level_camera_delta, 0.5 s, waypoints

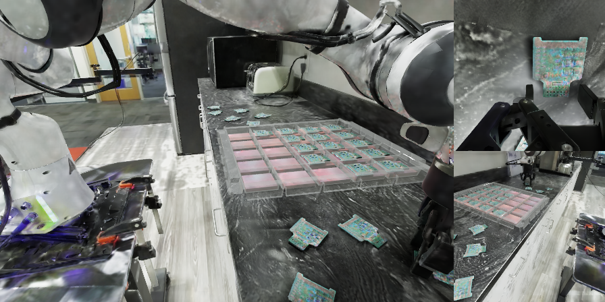R 292 313 233, -4 100 2, -58 0 -81, 55. Camera 324, -2 45 89, 100 3 0

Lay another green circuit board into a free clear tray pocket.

R499501500500500499448
